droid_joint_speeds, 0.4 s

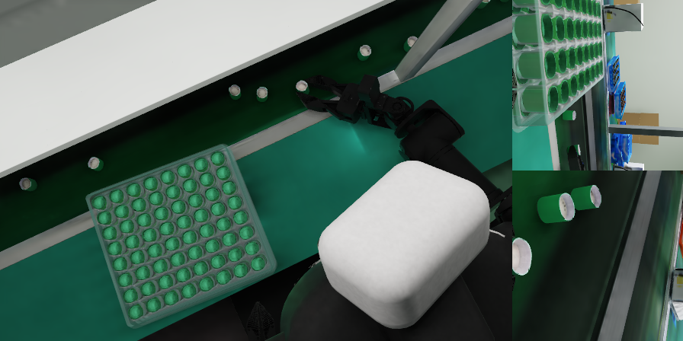R joints 8 -21 10 -90 -9 3 28, 467 -151 26, 72 57 -39, 62 -79 -1, 28. L joints 72 22 -11 -89 -12 -71 19, 40 180 144, 95 -30 -13, -30 -95 0, 0. Camera 167 125 1129, 14 -7 -99, -43 -90 0

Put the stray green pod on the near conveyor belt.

[-0.06, 0.03, 0.03, 0.15, 0.02, -0.09, 0.01, 0.83, 0.00, 0.01, -0.01, 0.00, 0.00, 0.00, 0.01, 1.00]
